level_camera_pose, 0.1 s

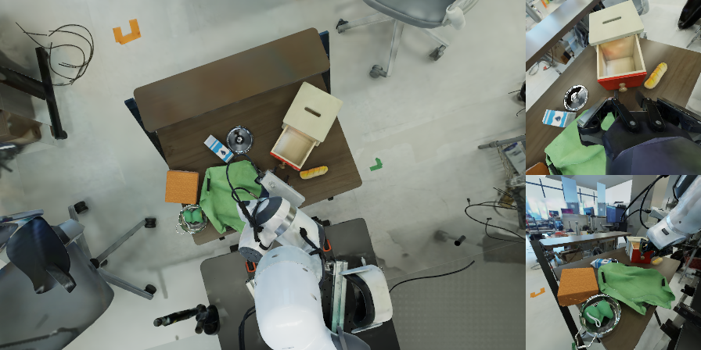R 59 1049 69, 25 73 64, 81 20 -56, 46. Camera 1126, 0 100 6, 100 0 0
R515762267525573564581520444046

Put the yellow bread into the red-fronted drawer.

R522757267520584550572522434046
